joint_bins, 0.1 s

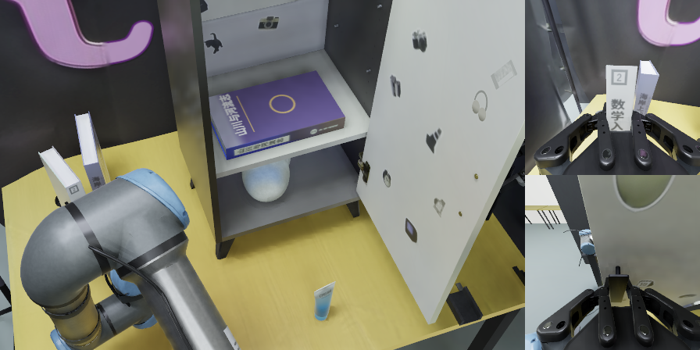R joints -78 -56 -123 -77 144 -74, 268 -223 557, -2 82 -57, 100 3 0, 33. L joints -72 -147 -111 62 90 -1, 729 452 193, 92 29 -27, 30 -95 0, 37. Camera -190 322 1307, 60 -20 -77, -32 -95 0

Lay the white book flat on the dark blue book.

128 128 128 128 128 128 0 125 129 128 126 136 126 1
